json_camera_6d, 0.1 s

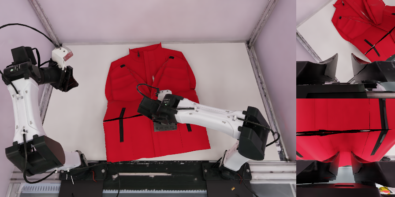R 71 115 873, 6 12 99, 99 -10 -5, 33. L -306 -75 836, 50 -20 84, 78 53 -34, 42. Camera 954, -3 -49 -87
{"right": {"position": [0.071, 0.115, 0.873], "rotation": [-0.089, -0.988, 0.123, 0.994, -0.096, -0.053], "gripper": 0.033}, "left": {"position": [-0.306, -0.075, 0.836], "rotation": [0.375, -0.826, -0.421, 0.780, 0.526, -0.339], "gripper": 0.042}}

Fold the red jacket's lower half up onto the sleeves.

{"right": {"position": [0.080, 0.056, 0.837], "rotation": [-0.130, -0.991, 0.039, 0.991, -0.129, 0.029], "gripper": 0.000}, "left": {"position": [-0.306, -0.075, 0.836], "rotation": [0.374, -0.826, -0.421, 0.779, 0.526, -0.340], "gripper": 0.042}}
